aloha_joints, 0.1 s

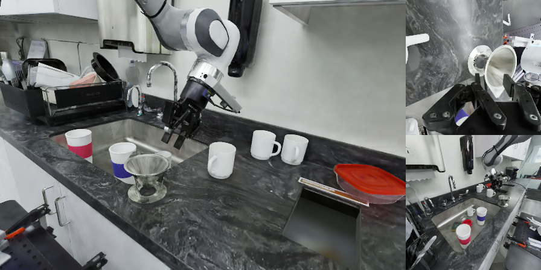R joints -39 16 25 -113 -8 94 -89, 423 -128 271, -55 9 -83, -81 17 55, 40. Camera 21 -470 498, 79 49 -36, 55 -83 8
[-0.680, 0.286, 0.445, -1.964, -0.140, 1.633, -1.556, 0.48]

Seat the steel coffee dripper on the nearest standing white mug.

[-0.690, 0.282, 0.454, -1.977, -0.135, 1.652, -1.563, 0.48]
